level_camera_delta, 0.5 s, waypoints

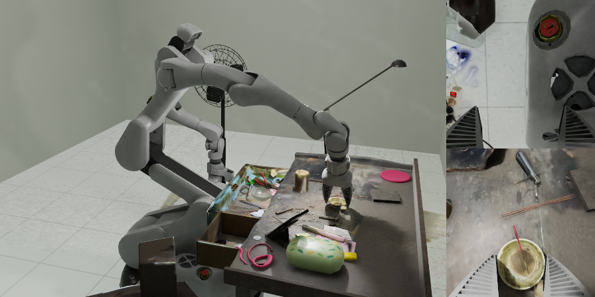R 428 767 1526, 17 91 39, 92 0 -40, 69. L -38 1088 2120, 0 100 0, -30 0 -95, 119. Base. Camera 791, 0 34 94, 100 0 0

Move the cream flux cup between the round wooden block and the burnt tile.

R496488504499500501495 L500500500500500499499 B500500500
